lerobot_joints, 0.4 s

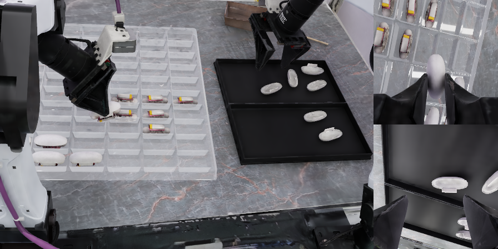R joints 11 125 110 -65 -10 -4, 420 -196 89, 13 21 -97, 29 -94 -17, 76. L joints -3 90 62 -59 46 71, 263 192 108, 0 -73 -69, -97 -18 19, 22. Camera -266 190 713, 61 -20 -77, -12 -98 16
{"right_j1.pos": 10.8, "right_j2.pos": 125.3, "right_j3.pos": 110.1, "right_j4.pos": -64.8, "right_j5.pos": -10.0, "right_j6.pos": -4.2, "right_grip.pos": 87, "left_j1.pos": -2.9, "left_j2.pos": 90.5, "left_j3.pos": 62.2, "left_j4.pos": -58.6, "left_j5.pos": 46.1, "left_j6.pos": 70.9, "left_grip.pos": 25}

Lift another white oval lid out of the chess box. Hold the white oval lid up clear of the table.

{"right_j1.pos": 13.1, "right_j2.pos": 129.7, "right_j3.pos": 114.0, "right_j4.pos": -69.7, "right_j5.pos": -0.5, "right_j6.pos": -9.0, "right_grip.pos": 87, "left_j1.pos": -3.0, "left_j2.pos": 85.9, "left_j3.pos": 58.2, "left_j4.pos": -62.7, "left_j5.pos": 37.1, "left_j6.pos": 84.2, "left_grip.pos": 0}
